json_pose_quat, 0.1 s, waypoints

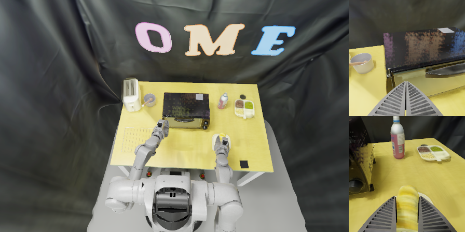R 468 -343 89, 77 -20 -60, -25 -97 0, 45. L 540 71 191, 79 -21 -57, -25 -97 0, 0. Camera -118 -12 1451, 49 2 -87, 3 -100 -1
{"right": {"position": [0.468, -0.343, 0.089], "rotation": [0.058, 0.887, -0.111, 0.444], "gripper": 0.045}, "left": {"position": [0.540, 0.071, 0.191], "rotation": [0.061, 0.879, -0.113, 0.459], "gripper": 0.000}}

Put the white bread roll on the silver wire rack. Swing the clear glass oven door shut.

{"right": {"position": [0.468, -0.315, 0.088], "rotation": [0.040, 0.891, -0.079, 0.445], "gripper": 0.039}, "left": {"position": [0.523, 0.087, 0.197], "rotation": [0.061, 0.879, -0.116, 0.458]}}
